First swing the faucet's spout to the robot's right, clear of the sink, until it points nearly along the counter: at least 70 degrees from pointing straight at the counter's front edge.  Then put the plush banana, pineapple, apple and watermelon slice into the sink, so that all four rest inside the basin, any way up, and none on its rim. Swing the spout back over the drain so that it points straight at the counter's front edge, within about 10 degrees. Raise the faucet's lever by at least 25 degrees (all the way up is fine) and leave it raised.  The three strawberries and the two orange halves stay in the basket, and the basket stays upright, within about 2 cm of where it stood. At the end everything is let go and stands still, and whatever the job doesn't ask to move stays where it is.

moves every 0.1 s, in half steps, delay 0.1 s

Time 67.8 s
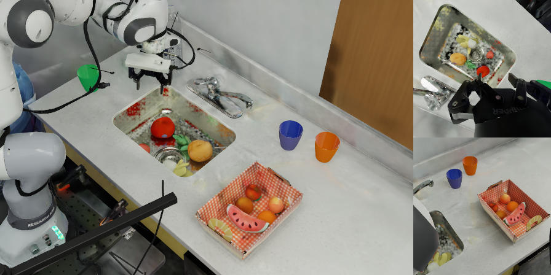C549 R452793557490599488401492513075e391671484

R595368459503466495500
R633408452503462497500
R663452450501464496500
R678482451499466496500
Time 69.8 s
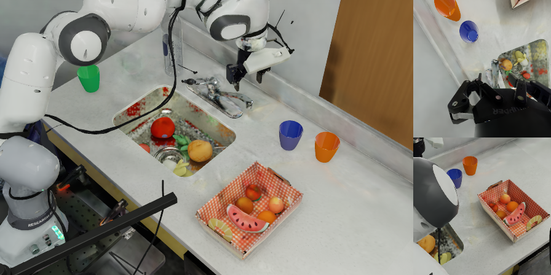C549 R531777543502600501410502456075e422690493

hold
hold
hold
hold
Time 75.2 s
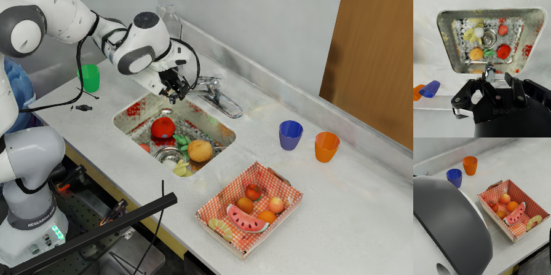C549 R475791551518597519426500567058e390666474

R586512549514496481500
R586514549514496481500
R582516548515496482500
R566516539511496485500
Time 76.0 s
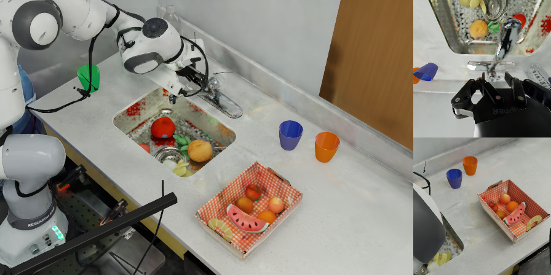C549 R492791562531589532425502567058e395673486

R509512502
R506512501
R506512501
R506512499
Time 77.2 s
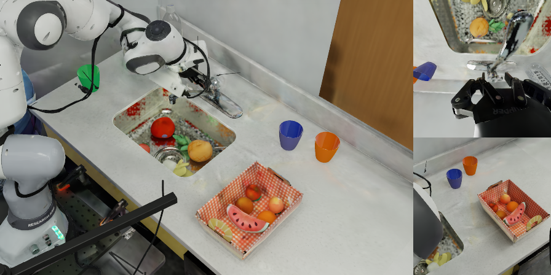C549 R494793562531589533424502565056e396674487

R498498500500500500460
R498498500500500500460
R499500496498502500466
R499500496498502500466
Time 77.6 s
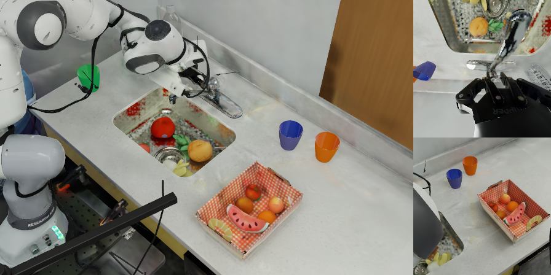C549 R493793563531589533424502565034e396674487

R499500496498502500466
R499500496
R499500496
R499498496
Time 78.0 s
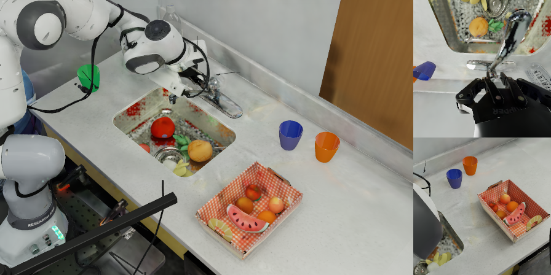C549 R493793563531589533424502565034e396674487

R501498496
R499498496
hold
hold
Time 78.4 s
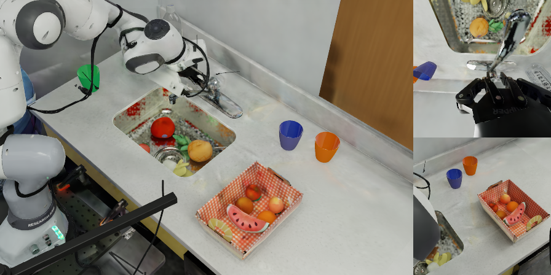C549 R493793563532589532425503566034e395674488

hold
R504496499499500506490
R509492502497500513490
R515486505493500522490
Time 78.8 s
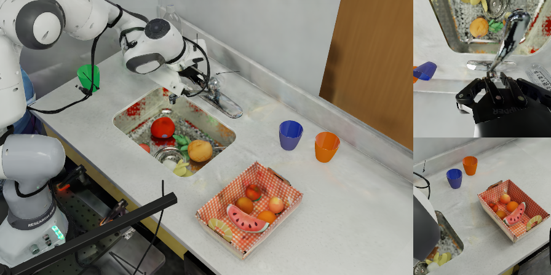C549 R494792563531590532425503566034e396674488

R520484508490500531490
R524482509489500535490
R527480510490500537490
R529482512488500537490
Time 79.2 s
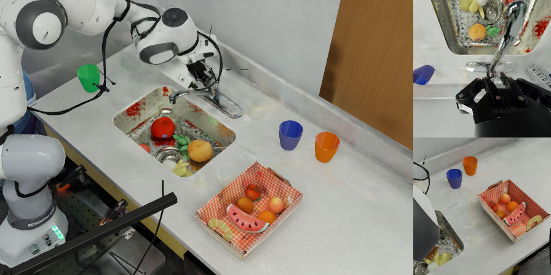C549 R496790564518595527425495566034e398676489

R531482512488500537490
R534484513488500537490
R536484513488500539490
R538486514488500539490
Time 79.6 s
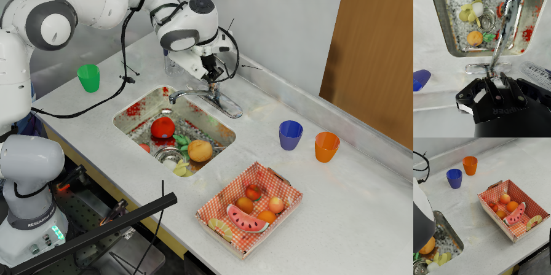C549 R499788565501598521427486567034e403681493

R538486514488500539490
R536490513491498533490
R531492512491498526490
R524494509496498517490
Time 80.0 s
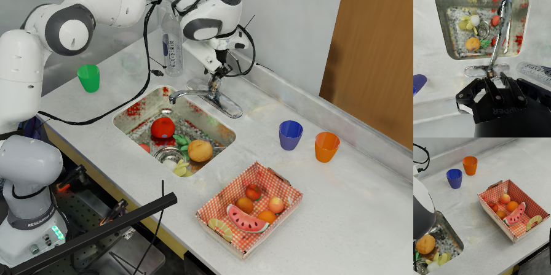C549 R502787566484598514430478568034e412688498

R520496508498498511490
R518498506501498506490
R515498505
R515498505
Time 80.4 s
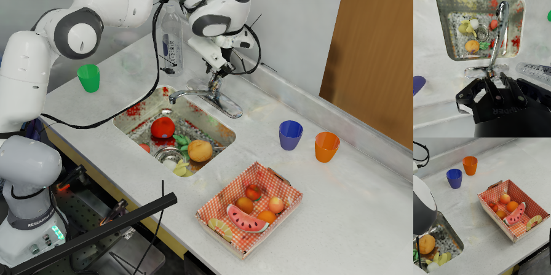C549 R503786566479597512431477569034e416692499

R515498505
R513498505
R513498505
R513498505
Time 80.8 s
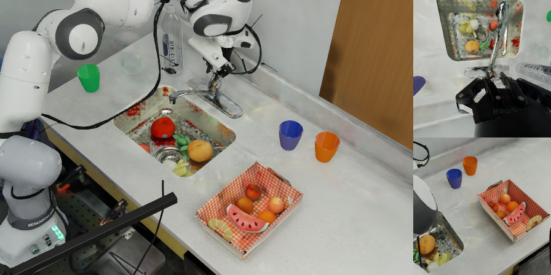C549 R503786566479597512431477569034e417693499

R513498505
R513498505
R513498505
R513498505
R513498505
R513498505
R513498505
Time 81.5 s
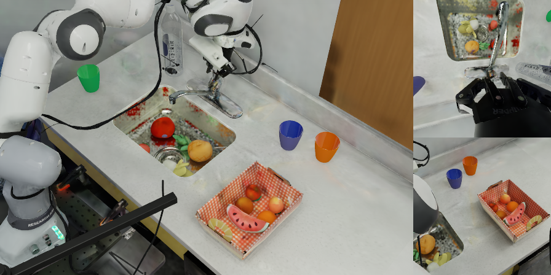C549 R503786567478597512431476569034e417693499

R511498504
R511498504
R511498504
R511498504
R511498504
R511498504
R511498504
R509498504504498499540
R507498503504498499540
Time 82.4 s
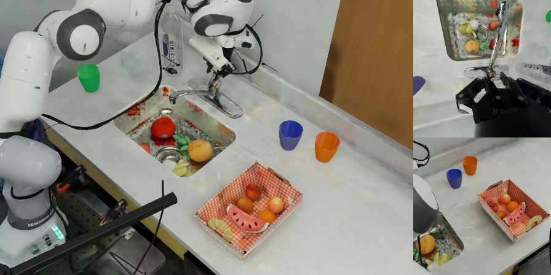C549 R504786567478597512432476569034e417693499

R504498501504498499540
R493502504502498502540
R474492502502496502535
R460480496502494502525
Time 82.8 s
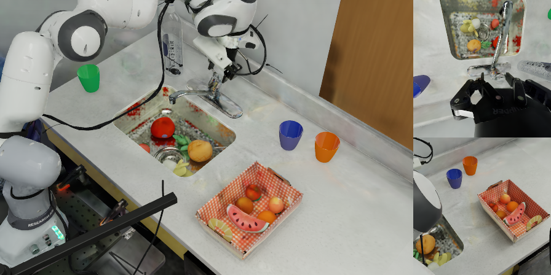C549 R507785565479597513433476570067e418692498

R440454487502494498516
R421436474502494491506
R388414473501496475500
R363402475504498460500
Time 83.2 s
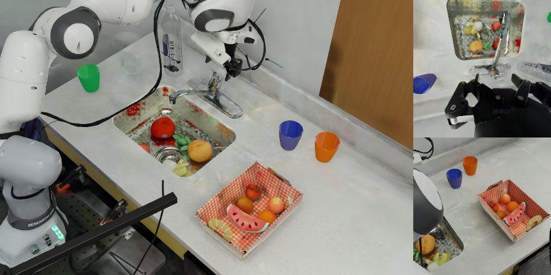C549 R506777561484598511431481570088e414687495

R348412480506498460500
R339430484507496466500
R358464486510494479500
R385488488510494490500
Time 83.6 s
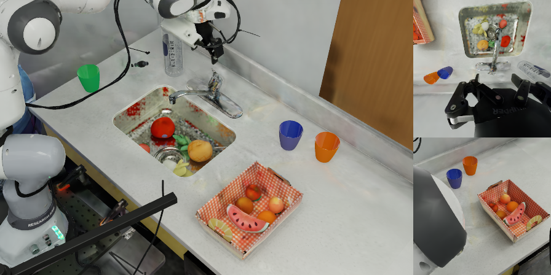C549 R495760558509599507430501571088e398670480

R415508494512494497500
R437516502509494502500
R451518509507494503500
R456518514507494503500
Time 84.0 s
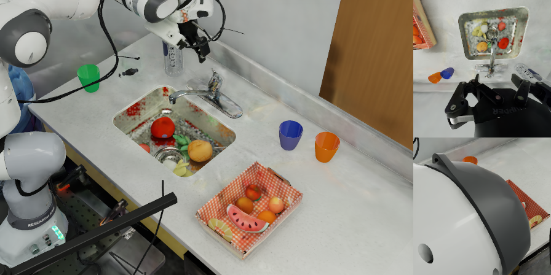C549 R488757555513599510430502571088e396665466

R461516519504494501500
R461516519504494501500
R467512516504496501500
R477508509
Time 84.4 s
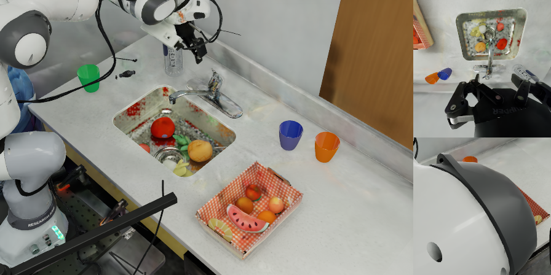C549 R485759556512599511428501570088e396664465

R490502500
hold
R503496497
R504498499
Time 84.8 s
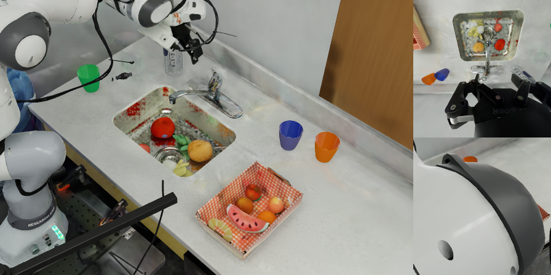C549 R483760557512598513428500569088e395664463

hold
hold
hold
hold
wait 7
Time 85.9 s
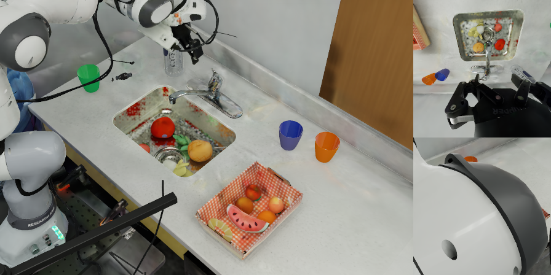C549 R483759556512598513428500569088e396664463

hold
R503496503
R503496503
R500496502
hold
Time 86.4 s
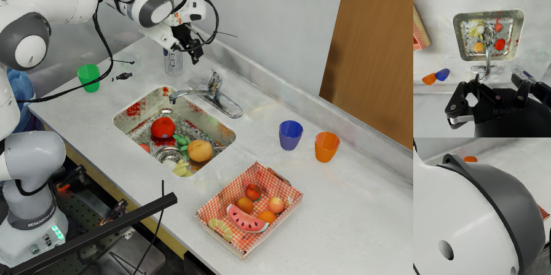C549 R483760556512598512428500569088e395664464

hold
hold
R509508502499500504487
R517518504500498508487
R539542508500498520491
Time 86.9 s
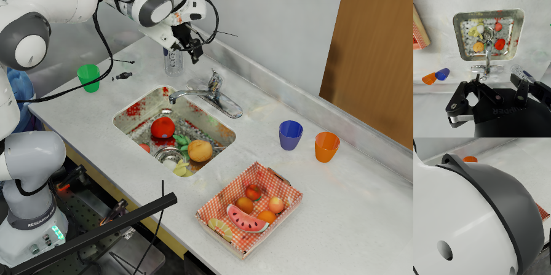C549 R483760557512598513428499569079e396664465

R557562510500498529500
R575576514499496533500
R584586520498496535500
R580586528497494533500
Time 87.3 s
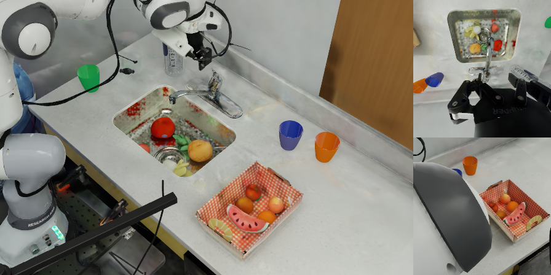C549 R490767557498599516429488570075e398669477

R573580533499494533500
R557566537499494525500
R545552537500494516500
R533540538500496508500
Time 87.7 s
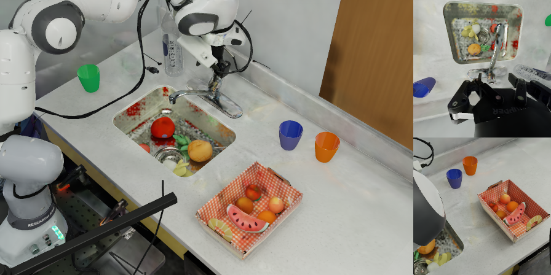C549 R499778559485598515431479569075e408681492

R525532538501496506500
R517524533503496505500
R514518528503498505500
R510508518503498505500
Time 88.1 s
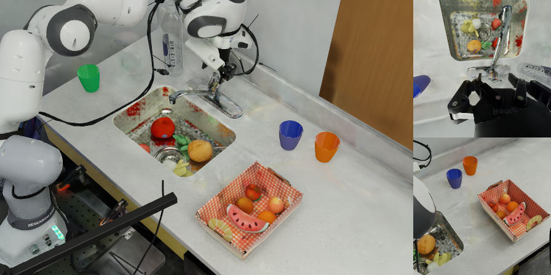C549 R504785564483598513430479569075e413689498

R505500511503498505500
R502494508505498505500
R499492506505498505500
R497492505506498507500
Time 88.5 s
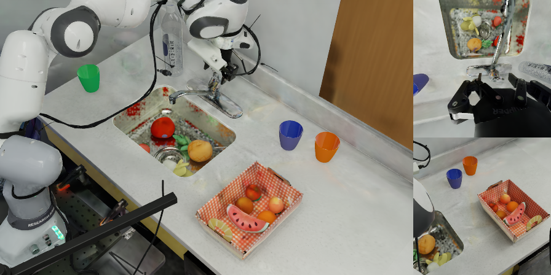C549 R505787566484598513430480569075e414691499

R497492503506498507500
R498494502503500505500
hold
hold
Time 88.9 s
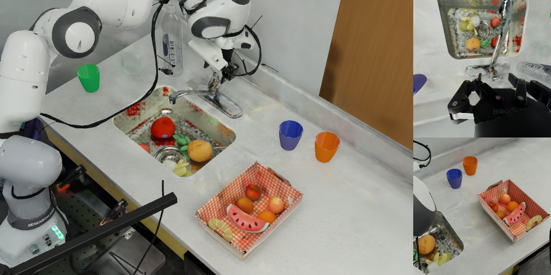C549 R505786566481597514431477568075e415691499

hold
hold
hold
hold
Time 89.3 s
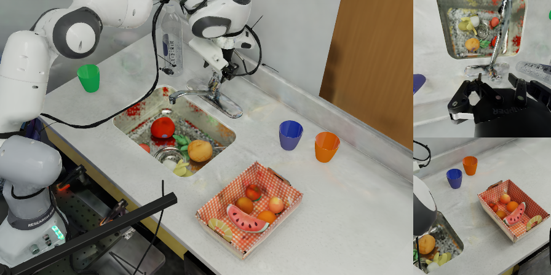C549 R504786566481597515431476568075e415691499

R500500498500500500460
R500498498500500500460
R500498498500500500460
R500498498500500500460
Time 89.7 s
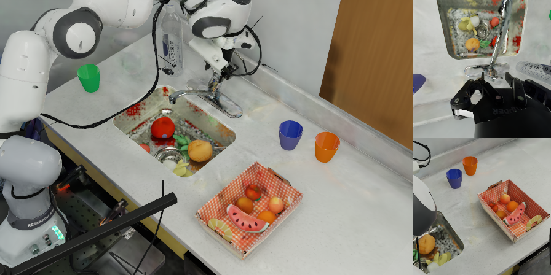C549 R504786566481597514431476568056e415692499

R500498498500500500460
R500498498500500500460
R503500495500500498466
R503500495500500498466
